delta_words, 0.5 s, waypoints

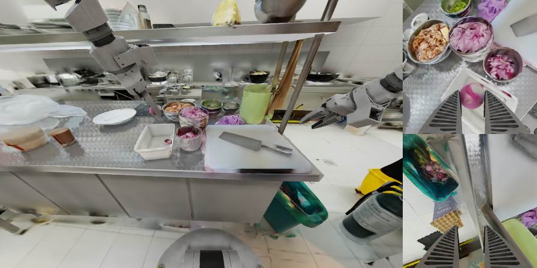R 501 267 485, -12 81 58, -93 -30 22, 51. L -194 171 455, 14 89 43, 64 25 -73, 48. Base. Camera 1209, -1 54 84, 100 2 0

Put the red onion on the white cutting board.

R tipaway 0 open 1 L right 4 up 10 near 3 tipaway 1 cw 2 tipright 1 close 4 B500500500
